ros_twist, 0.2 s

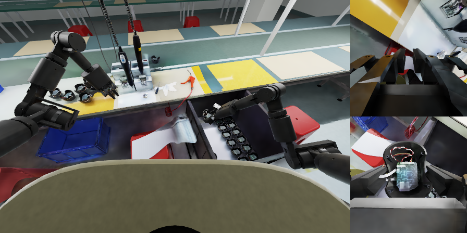R 559 -210 39, 33 38 -86, 77 -63 1, 71. L 667 381 118, 15 -15 -98, 72 -67 21, 15. Base. Camera 117 0 645, 59 0 -81, 0 -100 0

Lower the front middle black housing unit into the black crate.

right_twist: {linear: {x: 0.030, y: -0.159, z: -0.214}, angular: {x: -0.02, y: -0.02, z: -0.21}}
right_gripper: {position: 0.068}
left_twist: {linear: {x: 0.097, y: 0.249, z: -0.026}, angular: {x: 0.00, y: 0.00, z: 1.01}}
left_gripper: {position: 0.016}
cmd_vel: {linear: {x: 0.000, y: 0.000}, angular: {z: 0.00}}
